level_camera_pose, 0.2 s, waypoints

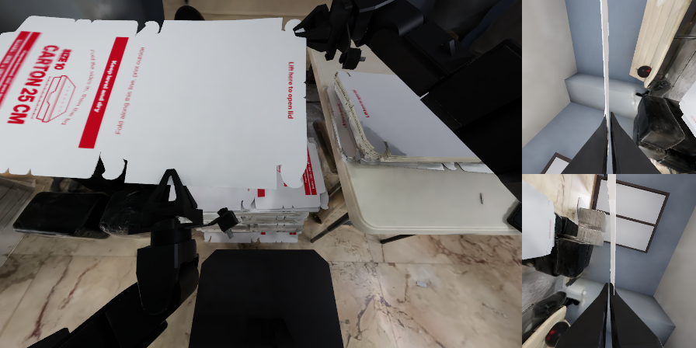R 68 153 417, -98 12 -18, -8 -97 -25, 2. L -152 250 142, -13 -27 95, 6 96 28, 2. Base. Camera 408, 1 87 50, 100 -1 0
R517538354402512482492403475002 L462562285487473595506596528002 B500500500

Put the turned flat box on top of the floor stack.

R515538354402512482492403475000 L462563284485474595508596527000 B500500501
